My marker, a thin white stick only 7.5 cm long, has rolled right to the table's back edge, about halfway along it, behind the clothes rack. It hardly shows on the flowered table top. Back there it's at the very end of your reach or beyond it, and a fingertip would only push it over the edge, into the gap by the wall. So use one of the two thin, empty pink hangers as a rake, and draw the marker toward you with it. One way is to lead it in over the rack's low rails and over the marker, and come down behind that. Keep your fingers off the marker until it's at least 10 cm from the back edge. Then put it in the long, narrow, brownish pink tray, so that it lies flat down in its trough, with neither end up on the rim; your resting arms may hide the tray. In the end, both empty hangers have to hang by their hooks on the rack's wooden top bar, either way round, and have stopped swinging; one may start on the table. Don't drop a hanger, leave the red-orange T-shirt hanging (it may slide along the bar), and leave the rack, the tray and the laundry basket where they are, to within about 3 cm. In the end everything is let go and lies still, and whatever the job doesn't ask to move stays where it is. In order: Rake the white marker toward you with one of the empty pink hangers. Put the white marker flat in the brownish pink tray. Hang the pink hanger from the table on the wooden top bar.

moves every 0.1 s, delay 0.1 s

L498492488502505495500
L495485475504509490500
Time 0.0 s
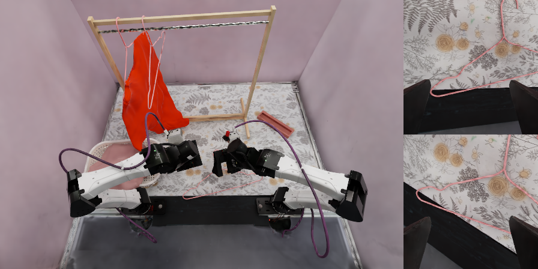C559 R522709332447574542583535543093 L488699335520581556594468512093

L498482462505515487500
L502481456504519487500
L504489468502514492500
R501490507506502500500 L508496469501514496500
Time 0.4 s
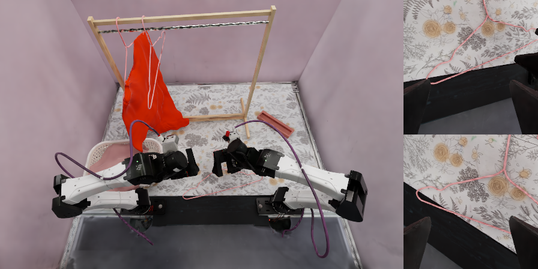C559 R522709332447574542583535543093 L488692323540574554589455495093

R503481515511504501500 L510500466500516497500
R503481515511504501500 L508500472500513498500
R504469523517506502500 L508499471500514498500
R505458529522508503500 L509497470500514498500
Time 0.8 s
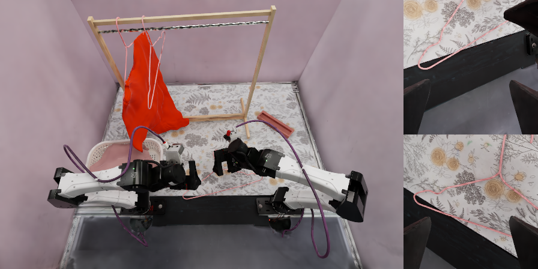C559 R523708334448572546584533543093 L491692313550573546586454479093

R503459527521507503500 L508497473500512498500
R502452531524508504500 L509498468500514499500
R502449533526509504500 L509498467499514499500
R501454529523507504500 L508497473500511499500
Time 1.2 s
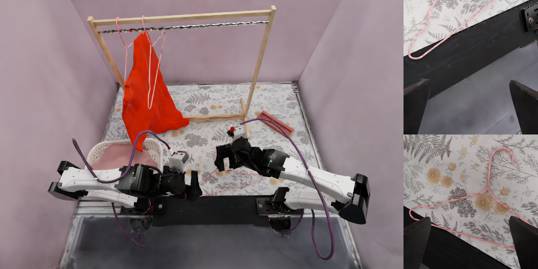C559 R525702340451565559587527542093 L493692303557573537582454466093

R500449531525508505500 L508496469500513500500
R499445532526509505500 L509496466500514500500
R498449528523508505500 L508494470500512500500
R495445528525508506500 L508493466500513499500
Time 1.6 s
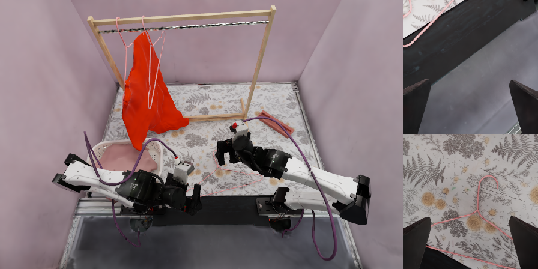C559 R526694347455553572589519542093 L494694292560575527576457452093

R493445528526509506500 L507492464499514499500
R493450524523508505500 L506492468499512499500
R488448523524509505500 L505492464499514499500
R483447523525510505500 L504493461499514500500
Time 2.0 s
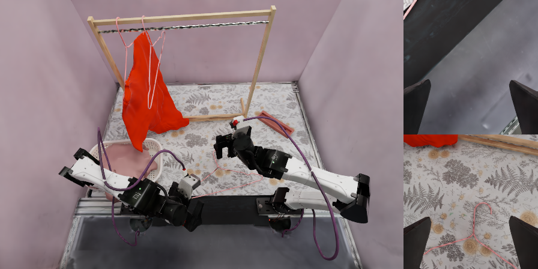C559 R524686353457538582590513541093 L494695282560578519570460440093

R483450520523510505500 L503493463499514499500
R477449517523510506500 L501494461499514500500
R473447515524511507500 L499494461499514500500
R471447512523511508500 L499493461499514499500
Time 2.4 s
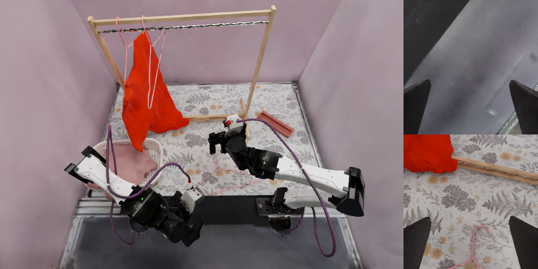C559 R517679357461523589592506539093 L493697271560580510561464429093

R467450509522511508500 L497494463499513500500
R467451506520511508500 L497494468498511499500
R463451504519511509500 L497493467498510499500
R474458502515509509500 L498493474497508499500
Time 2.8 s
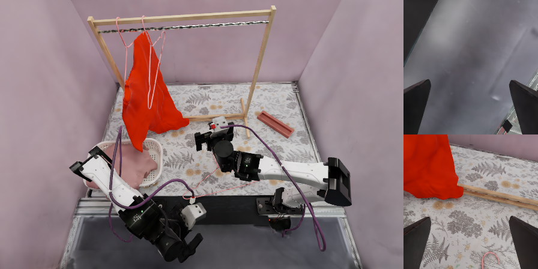C559 R505672359465506594594499535093 L490698261558581503551467420093

R474460501514509509500 L500493478497506498500
R474460499514509508500 L500492482497505498500
R464458498515508508500 L500492480497505498500
R472467497512506507500 L501491482497504498500
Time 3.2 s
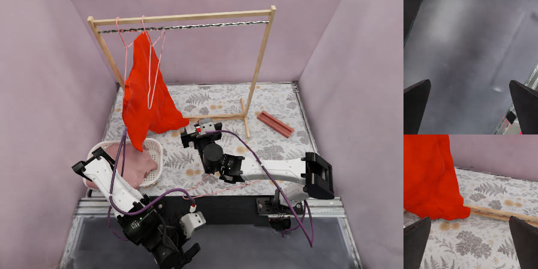C559 R494666360470493595595498530093 L488699256557582500545469417093

R474468497512507506500 L503491486497502498500
R474465497513507507500 L504490491497501497500
R465461495514507508500 L505490492496500497500
R472470494511505506500 L504491493497500497500
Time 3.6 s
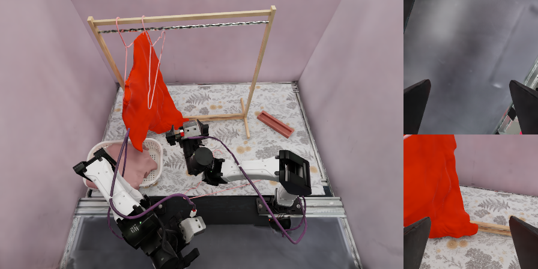C559 R483661360475481595597497524093 L488699253556583498543469415093

R476473494510505504500 L504491493497500497500
R481473495510505504500 L504491493497500497500
R479471495510505505500 L504494495497500498500
R479479494509504503500 L503497497
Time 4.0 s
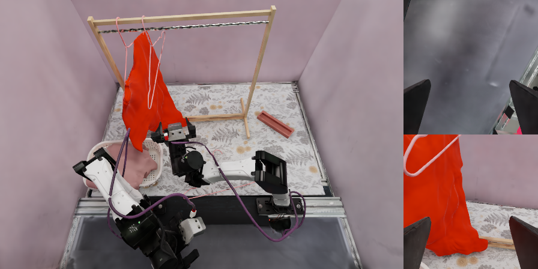C559 R474656359480471594598498520093 L488697252557582497542467416093

R483484493507503501500 L503499498
R487484494506502501500
R489483494506501501500
R489484495505501501500
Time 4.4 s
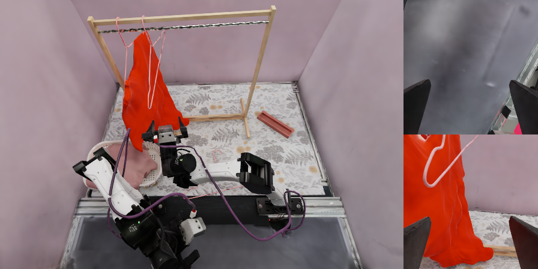C559 R468654359484466593599498516093 L489696251558581495542465416093

R488487494505500500500
R487489494505500500500
R487490494505499499500
R487489494505499499500
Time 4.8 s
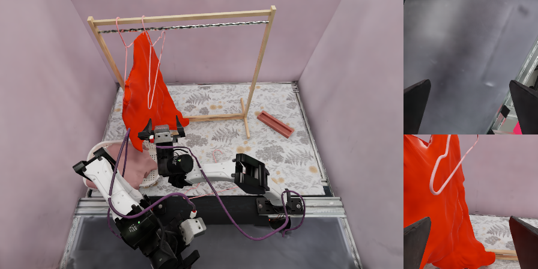C559 R466652359487463592599499514093 L489696251558581495542465416093

R490490494505499499500
R492489494504498499500
R493490493504498499500
R494490493504497499500
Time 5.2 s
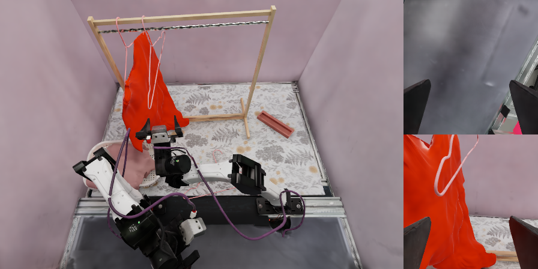C559 R465652359488462592599498513093 L489696251558581495542465416093

R494490493504497500500
R494490494504497500500
R494491495503498500500
R496493497
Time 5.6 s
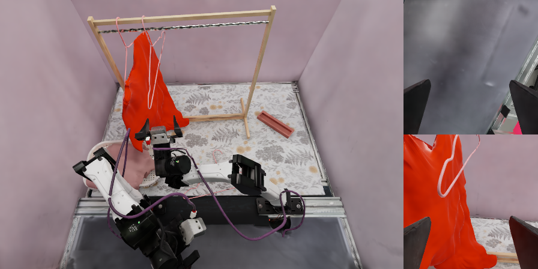C559 R464651358486461591599498514093 L489696251558581495542465416093

R497497499
R498502500
R499503501
R499503501
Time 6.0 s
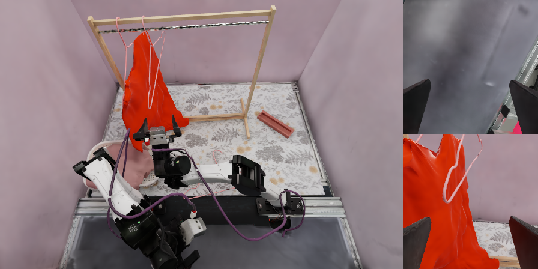C559 R463649357485459590599498515093 L489696251558581495542465416093

hold
hold
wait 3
R493494507501503500482
R487487514503506500482
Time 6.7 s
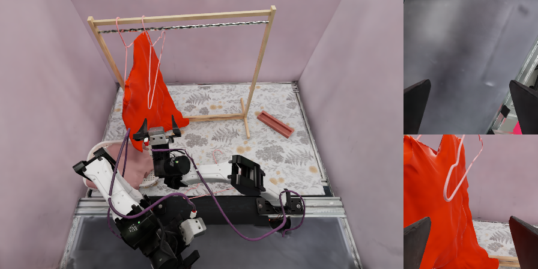C559 R463649357485459590599498515090 L489696251558581495542465416093

R482482523505509500468
R482484528505510497480
R490490526504508495486
R497493528502506493500
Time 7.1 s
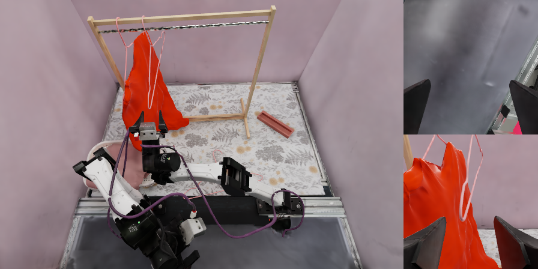C559 R456644361493455589600504509057 L489696251558581495542465416093

R500494527502504493500
R502491521502502496500
R502494522
R500500521
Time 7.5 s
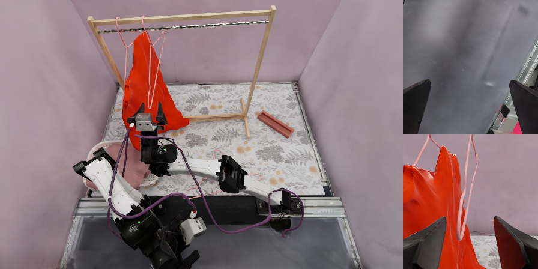C559 R457642368495454589600498504057 L489696251558581495542465416093

R500500519
R501499518
R501499513
R502498512
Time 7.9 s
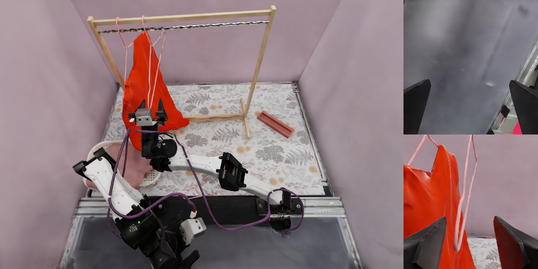C559 R456643372495454589600496504057 L489696251558581495542465416093

R502497512
R503497513
R504497515
R505496513
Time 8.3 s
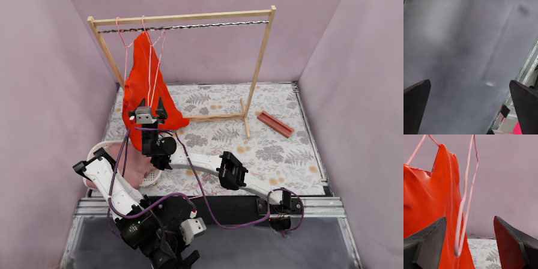C559 R456643375494454589600495504057 L489696251558581495542465416093

R504496510
R504496506
R504495504
R504495504
